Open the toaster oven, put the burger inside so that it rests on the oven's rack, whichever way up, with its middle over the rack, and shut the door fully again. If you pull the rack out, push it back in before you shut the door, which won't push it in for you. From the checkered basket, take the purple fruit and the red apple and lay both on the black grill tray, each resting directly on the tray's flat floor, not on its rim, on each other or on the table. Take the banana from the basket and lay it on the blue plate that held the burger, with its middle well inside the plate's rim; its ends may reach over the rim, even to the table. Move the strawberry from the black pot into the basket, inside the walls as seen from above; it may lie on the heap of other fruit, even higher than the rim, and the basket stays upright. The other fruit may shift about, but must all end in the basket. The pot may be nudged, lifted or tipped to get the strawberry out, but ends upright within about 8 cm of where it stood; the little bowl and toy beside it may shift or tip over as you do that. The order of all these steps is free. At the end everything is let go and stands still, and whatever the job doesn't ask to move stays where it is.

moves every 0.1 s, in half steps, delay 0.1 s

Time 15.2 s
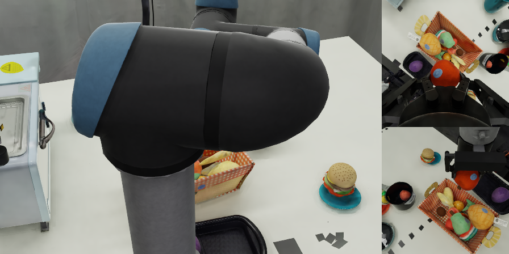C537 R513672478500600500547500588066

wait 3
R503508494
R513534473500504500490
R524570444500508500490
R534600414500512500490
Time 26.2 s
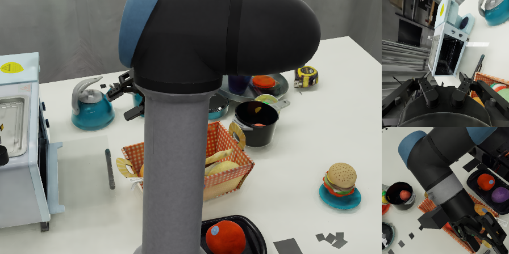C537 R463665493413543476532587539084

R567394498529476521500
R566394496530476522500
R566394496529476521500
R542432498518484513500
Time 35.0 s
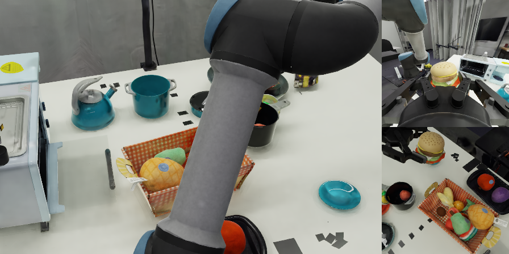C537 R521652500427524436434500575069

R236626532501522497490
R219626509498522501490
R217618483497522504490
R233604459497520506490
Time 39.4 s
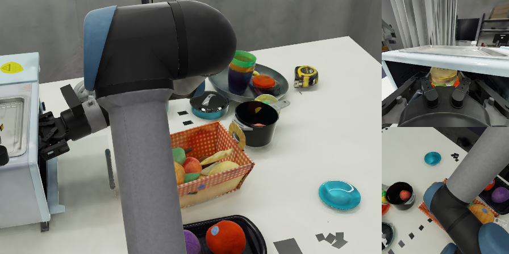C537 R403691484412518456455500589069

R495506498
R495506498
R493506499
R495506498
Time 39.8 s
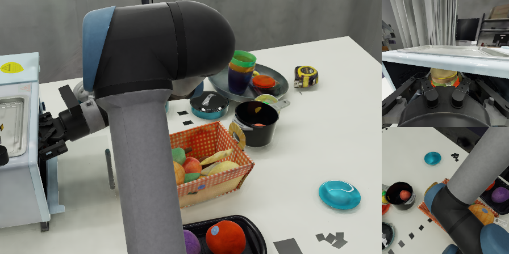C537 R402691484412518456455500589069

R495506498
R495506498
R493506499
R493506499
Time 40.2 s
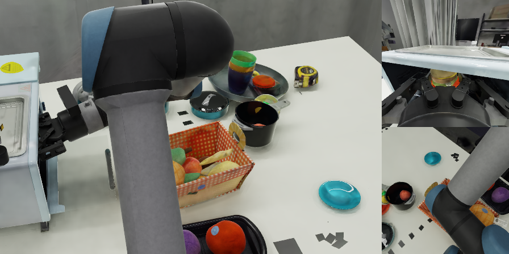C537 R401692483412518456455500589069

R495506498
R497506499500500500516
R500506500500500500516
R500506500498500501516
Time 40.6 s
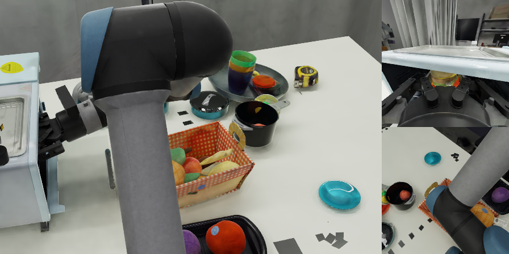C537 R400692483412518456455500589072

R500506500498500501510
R500504500
hold
hold
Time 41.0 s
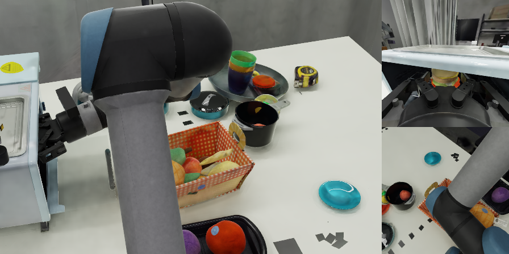C537 R400692483412517456455500589084

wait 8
R530502509
R593504521501500497500
R650500526
R640494520
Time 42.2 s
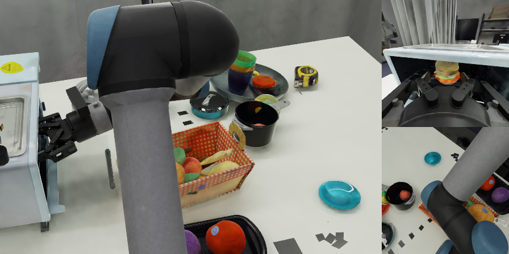C537 R410693485412518456455501589084

R576492507
R521494500
R499496498
R500496500
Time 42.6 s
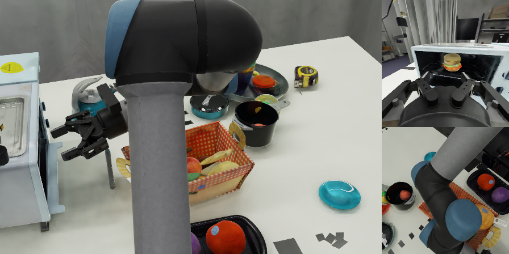C537 R424693487412518456455501589084

R500496500
R500496500
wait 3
R516508521504498498500
R558534575510496488500
R616568645518496470500
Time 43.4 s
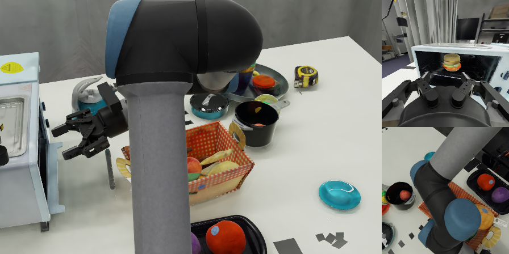C537 R427694491413521455454499589084

R663596690522500456500
R673598689521504455500
R636574636513504466500
R569538565507502483500
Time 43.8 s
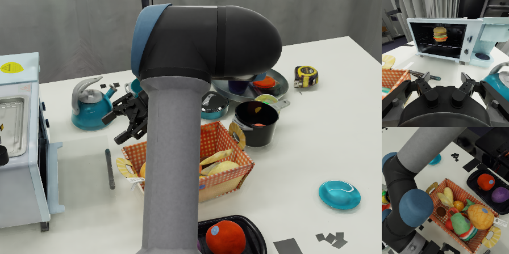C537 R452708520421545460454499589084

R519514515
R500506500
hold
hold
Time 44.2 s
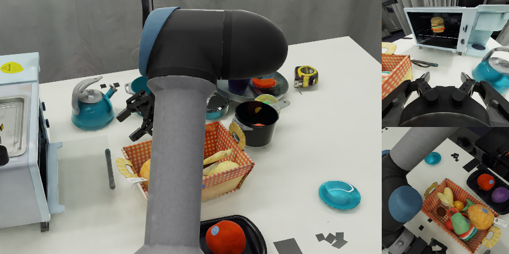C537 R457711525423550461455500589084

hold
hold
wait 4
R495508498500502500460
R486518496500502500460
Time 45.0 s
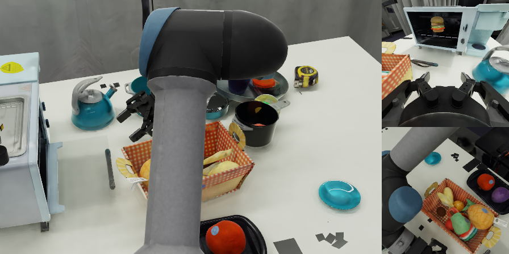C537 R457711525423550461455500589083

R481526494500500500460
R480526492500498500460
R480526492500500500460
R479524491500500500460
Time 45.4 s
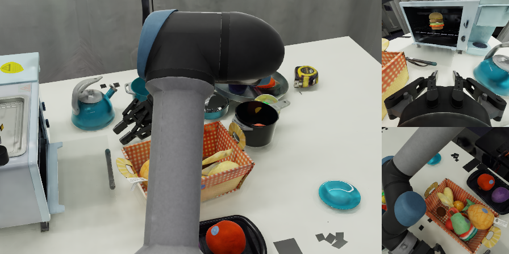C537 R455715524423550461455500589033

R479522491497500499474
R478518489497498499490
R478516489
R478514489
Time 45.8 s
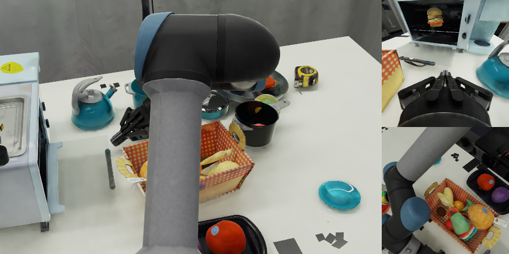C537 R451719523423550461455500589001

R479514486
R479514486
R485502490
R493490495
